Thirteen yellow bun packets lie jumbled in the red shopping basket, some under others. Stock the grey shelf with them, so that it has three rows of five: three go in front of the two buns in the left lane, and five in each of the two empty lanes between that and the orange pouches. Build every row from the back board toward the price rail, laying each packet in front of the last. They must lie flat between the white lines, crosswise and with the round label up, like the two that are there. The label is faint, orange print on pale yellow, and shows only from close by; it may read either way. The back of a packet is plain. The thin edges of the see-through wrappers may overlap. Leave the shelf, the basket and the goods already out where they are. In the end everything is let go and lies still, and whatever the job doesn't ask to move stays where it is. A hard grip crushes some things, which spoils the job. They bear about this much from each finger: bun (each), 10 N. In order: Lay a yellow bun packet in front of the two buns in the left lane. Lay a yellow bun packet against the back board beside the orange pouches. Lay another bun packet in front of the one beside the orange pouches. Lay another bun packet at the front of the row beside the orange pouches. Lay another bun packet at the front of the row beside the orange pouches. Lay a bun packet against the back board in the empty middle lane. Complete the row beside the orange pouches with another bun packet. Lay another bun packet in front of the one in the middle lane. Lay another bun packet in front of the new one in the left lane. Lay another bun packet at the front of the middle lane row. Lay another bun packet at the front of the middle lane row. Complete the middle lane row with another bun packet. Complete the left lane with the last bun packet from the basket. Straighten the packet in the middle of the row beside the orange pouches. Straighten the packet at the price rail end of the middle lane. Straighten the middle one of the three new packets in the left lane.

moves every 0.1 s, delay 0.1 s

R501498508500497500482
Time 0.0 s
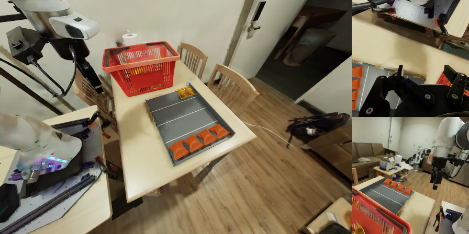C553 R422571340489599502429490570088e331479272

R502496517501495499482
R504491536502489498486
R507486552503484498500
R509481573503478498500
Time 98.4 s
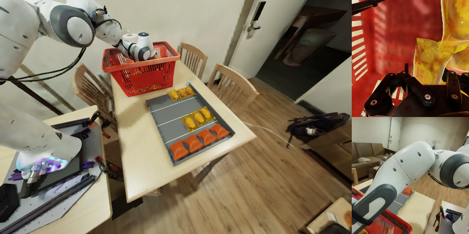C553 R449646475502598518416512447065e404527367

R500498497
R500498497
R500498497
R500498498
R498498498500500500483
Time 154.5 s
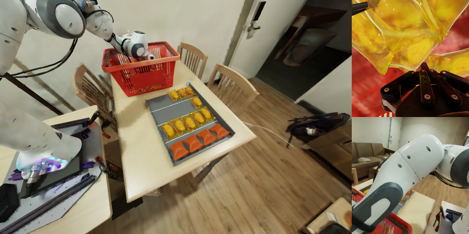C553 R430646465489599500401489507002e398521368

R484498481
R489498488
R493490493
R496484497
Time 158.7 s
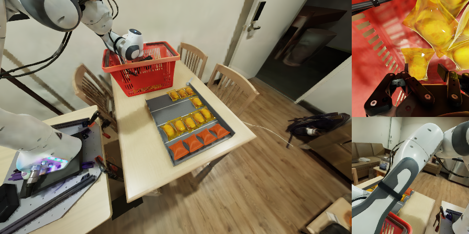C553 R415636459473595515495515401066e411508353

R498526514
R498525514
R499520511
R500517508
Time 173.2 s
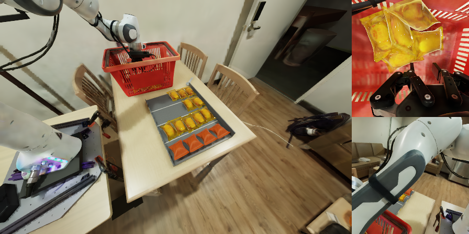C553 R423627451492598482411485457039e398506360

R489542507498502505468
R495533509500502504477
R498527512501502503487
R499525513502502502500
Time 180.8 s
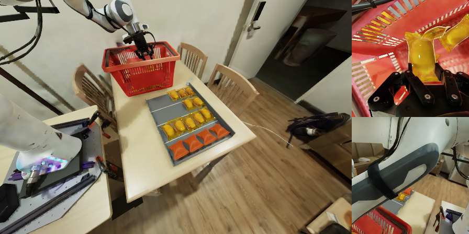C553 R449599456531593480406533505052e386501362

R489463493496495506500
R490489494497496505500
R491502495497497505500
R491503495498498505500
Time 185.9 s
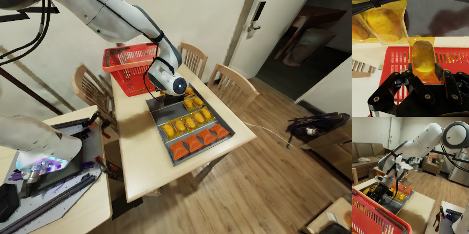C553 R475625414467558574409500459052e422500332

R508516478495499498500
R509519475494498498500
R508523473492498497500
R508526473491498497500
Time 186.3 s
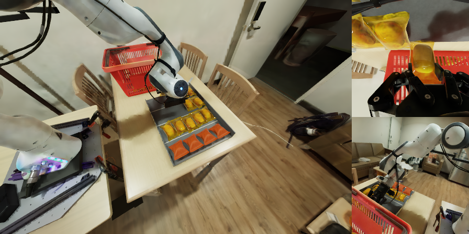C553 R477626411469559574408501460052e423500331

R508529474489498496500
R507532476488498496500
R503528482489498497500
R500522489492498498500
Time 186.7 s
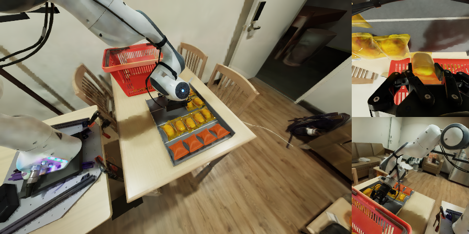C553 R481631404471565570408501460052e424501330

R498516493493498499500
R499512494494498499500
R500509494495498499500
R500507494495498499500
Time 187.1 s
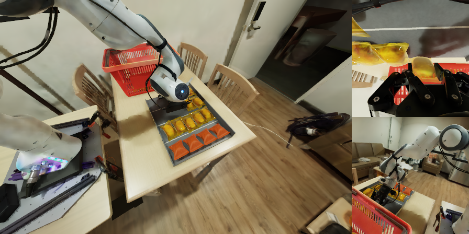C553 R480634403471567569408501460052e425502331

R500506495496499499500
R500505496497500500500
R500503498
hold
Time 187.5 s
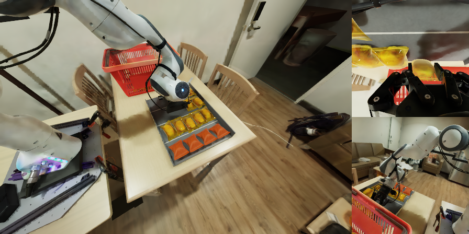C553 R480635402471569566409501458052e424502332

hold
hold
hold
hold
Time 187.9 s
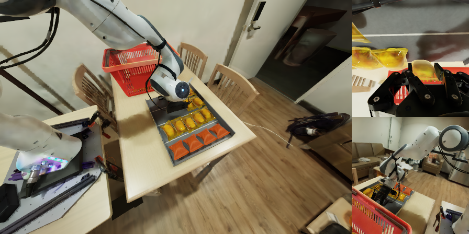C553 R480636401470569566409500459052e424502332

R500498500500500500510
R500498499500500500510
R500497499500500500507
R500497499
R502489496
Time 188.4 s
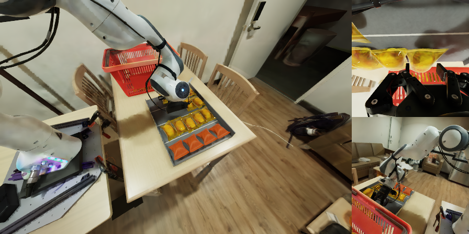C553 R480636401470570565409500459062e424502332

R503482493
R505465487
R506449482
R498427492497502501526
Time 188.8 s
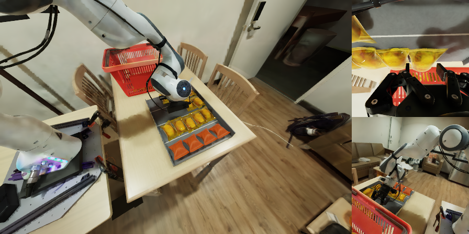C553 R483633400471571564409500459062e423501332

R488413503494504501526
R475405518490506500522
R464404529488507500512
R460408533486508499500
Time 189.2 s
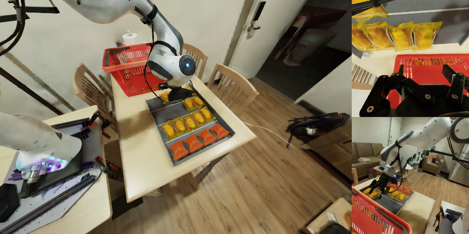C553 R486615401473574561408498462084e416492329

R460412533485509498500
R461418532485510497500
R463422532485511497500
R460435539485512497500
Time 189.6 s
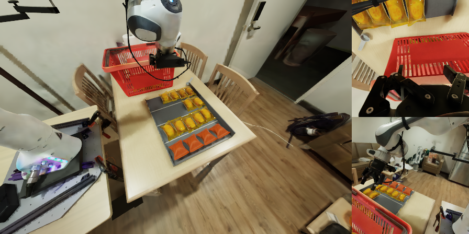C553 R477588415478583551405494469086e400480327

R459446548485512497500
R459479557485512496500
R460508564485512496500
R466541563486512496500
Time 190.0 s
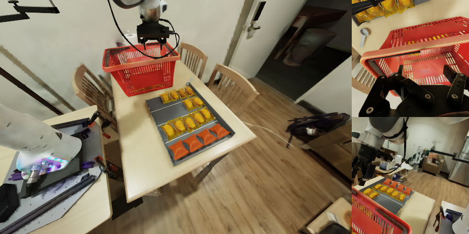C553 R465570429487591538402494481086e389475326

R473562562486512496500
R482576558486512496500
R487580557486512495500
R489578555487511495500
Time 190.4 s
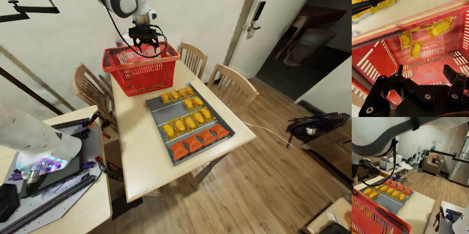C553 R452586448496597523400497495086e389483340

R491575554488511494500
R494565549490510494500
R496556543491508495500
R501536529494505497500
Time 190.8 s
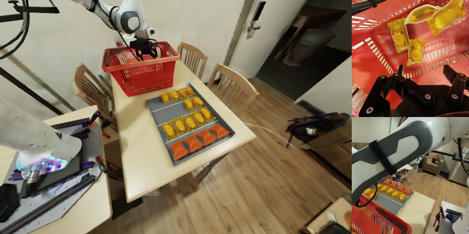C553 R446608463503599512400503506086e390497357

R505519516496503498500
R508505505497502500500
R507498499
R504496496
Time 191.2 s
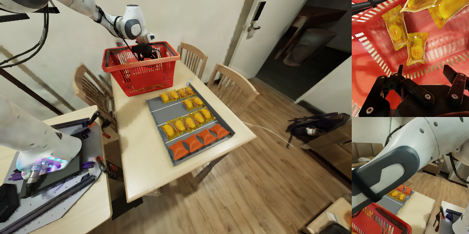C553 R446615469507599509401506509086e390506364

R502498496
R501500496
R500502497
R500503498
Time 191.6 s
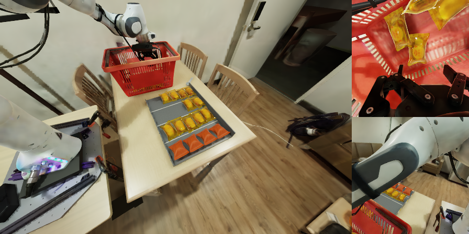C553 R447614469506600507401505509086e390506364

R500502499
hold
hold
hold
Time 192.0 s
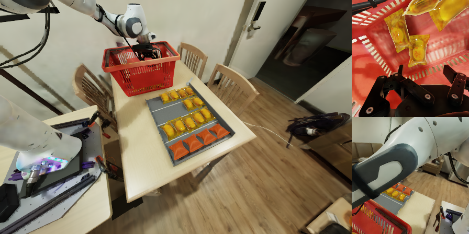C553 R447615468506600507401505510086e390507364

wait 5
R499508502499499500493
R500515504499499501493
R502532507497498502500
R505546510495497502500
R507557513494496502500
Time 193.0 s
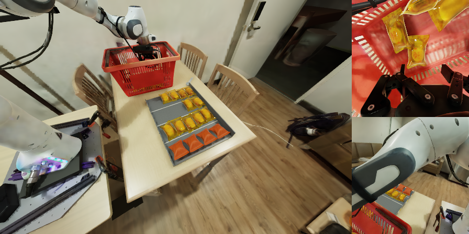C553 R447617468505600506401504509079e391508365

R508564515495495502500
R508556514497495501500
R507546512498496500500
R506532509499497500500
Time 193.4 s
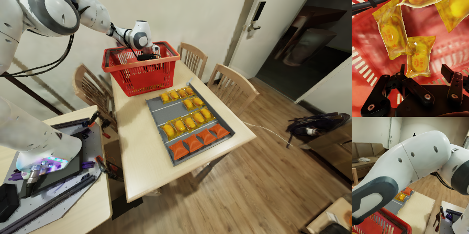C553 R447634470502600500400502507079e394523370

R504522508
R503517506
R503517505
R502512504
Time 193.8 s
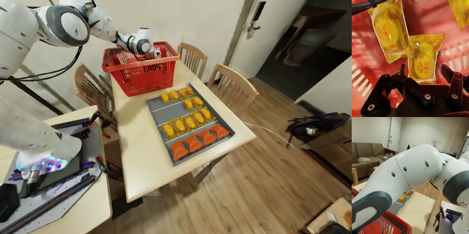C553 R449644471502600499400502507079e396532372

R502508503
R501503503501498499473
R501500503501498500473
R500499503501498500476
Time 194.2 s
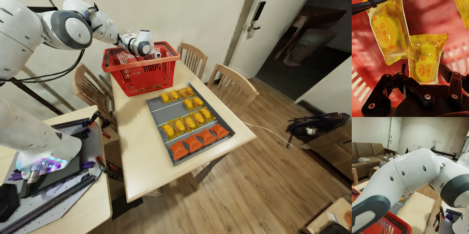C553 R449646471502600499400502507071e397534373

R500498503501498500486
R497492502
R493486501
R490468499500498500500
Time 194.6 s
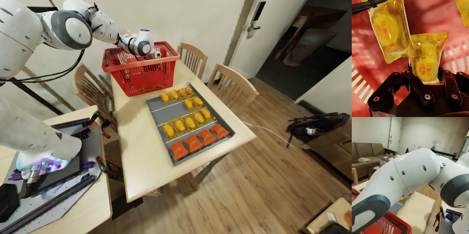C553 R449645472502600500400502506052e397534373

R486451495
R490429485499495500500
R493414473498494500500
R498405463497492500500
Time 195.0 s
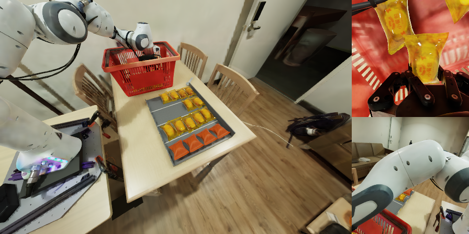C553 R448634475502600502400502504052e395527371

R501402455497492500500
R503403451496492501500
R503406450497492501500
R500436459497494501500
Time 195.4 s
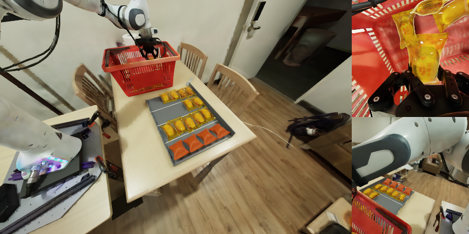C553 R450605469502600502400502497052e394509364

R496465469498496500500
R494491477497498500500
R493505483497499500500
R494507487
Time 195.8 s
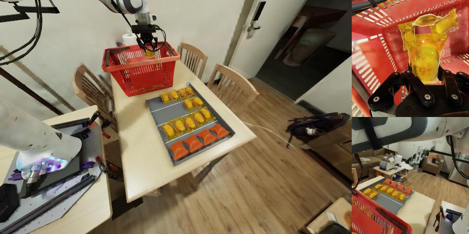C553 R451591463501600501400501493052e393500358

R495503489
R496500492
R498497494
R500496496
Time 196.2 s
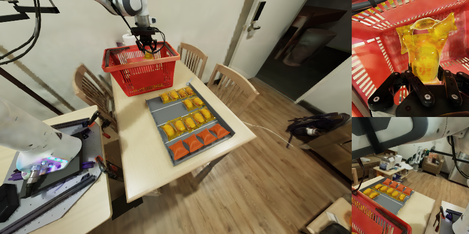C553 R450593461501600499400501493052e392499358

R502497498
R502499499
R502501501
R501502502
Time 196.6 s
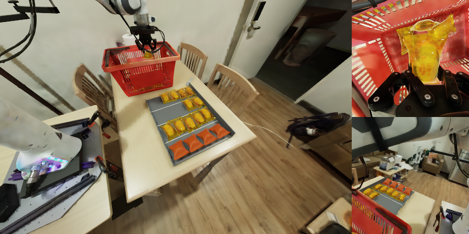C553 R449592459501600499400501493052e392497357

R500502502
R500501502
R500501502
R501501502
R501501502
R501501502
R501501502
R503495497
R505489493500499500500
R508475483500497500500
R510462474500496500500
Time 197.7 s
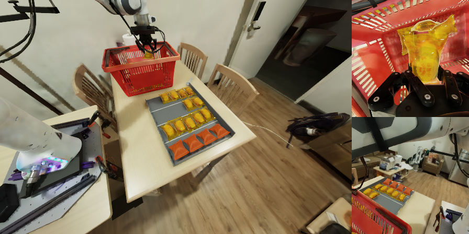C553 R451591459502600499400502492052e391497356

R515449458500495501500
R518442443499494502500
R526448429498494502500
R531458420498493502500
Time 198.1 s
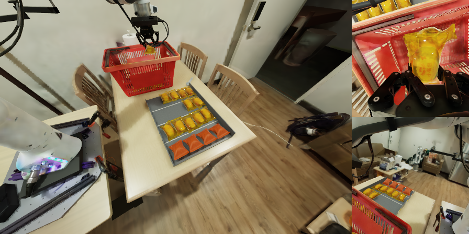C553 R458579451503600500401503487052e391491350

R535476416498493502500
R537490415498492503500
R537509419498492503500
R537522424499492502500
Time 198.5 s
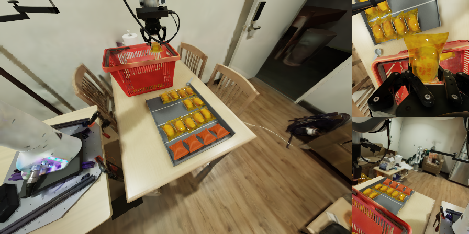C553 R471570428502600499402502481052e393482339

R535539434500492501500
R531551441501492501500
R526561449501492501500
R524567456501492502500
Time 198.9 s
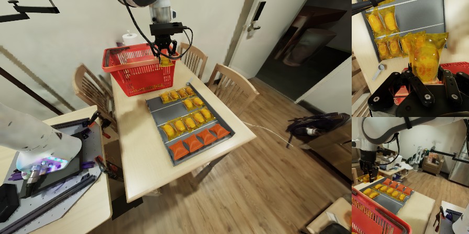C553 R484579409502600498403501475052e395481333

R524572462501493502500
R526575465502493502500
R528576467502494502500
R529576467502494502500
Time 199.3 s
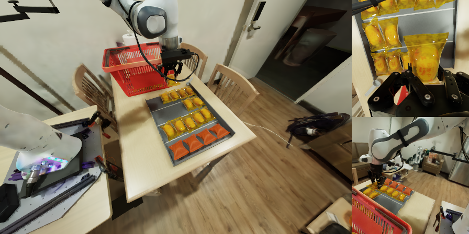C553 R493603393502600497406501466052e402485334

R527575470502494502500
R526574474503494502500
R519567486503496502500
R514561496503498502500
